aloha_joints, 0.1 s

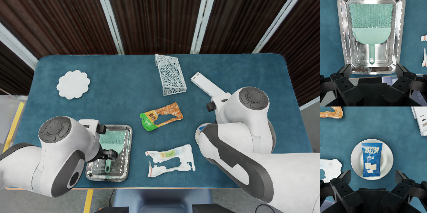R joints 2 -8 -1 -158 -1 150 -59, 386 -244 118, -1 -1 -100, 29 -96 1, 85. L joints -26 -24 24 -169 14 141 -56, 296 215 125, -9 -1 -100, -8 -100 2, 85. Camera 216 -15 849, 36 0 -93, -3 -100 -1
[-0.457, -0.421, 0.426, -2.956, 0.242, 2.464, -0.979, 1.00, 0.034, -0.145, -0.014, -2.762, -0.025, 2.612, -1.038, 1.00]

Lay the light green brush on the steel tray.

[-0.458, -0.387, 0.420, -2.947, 0.246, 2.471, -0.987, 1.00, 0.034, -0.145, -0.014, -2.762, -0.025, 2.612, -1.038, 1.00]
